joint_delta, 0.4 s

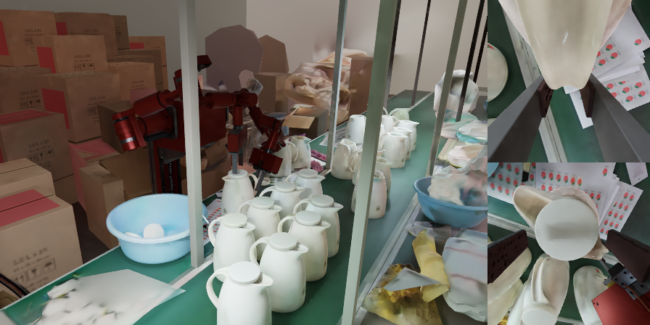R joints 22 102 -8 -70 115 85 -120, 295 -50 243, -1 1 -100, -34 94 1, 90. L joints -130 -95 147 -103 -52 103 27, 325 45 119, -14 -41 -90, -95 32 0, 24. Camera 1133 -1244 794, -53 78 -34, 83 56 0

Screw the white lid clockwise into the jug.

R482500485486487478511495 L500500500500500500500476
